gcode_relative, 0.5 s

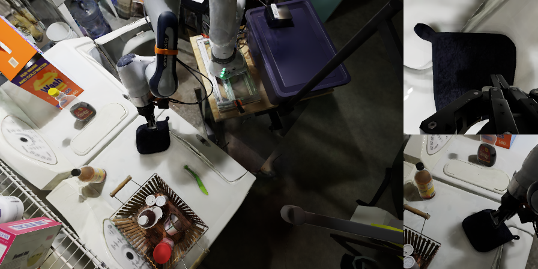R 429 314 80, 1 41 -91, 4 91 41, 0. Camera 289 637 930, -7 -26 -96, -96 26 0

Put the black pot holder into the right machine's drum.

G91 G1 X15.7 Y10.7 Z-13.4 A0.2 B0.0 C0.1 S0.0
